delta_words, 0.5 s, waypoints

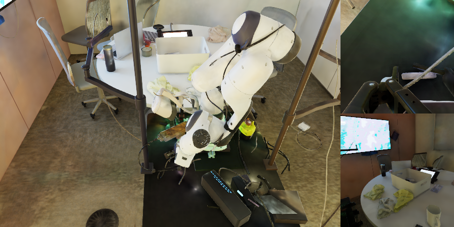R 20 934 818, -28 81 52, 85 -4 52, 65. Camera 955, 0 64 76, 100 0 0

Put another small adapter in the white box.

R left 3 down 2 away 2 tipaway 1 ccw 1 close 56
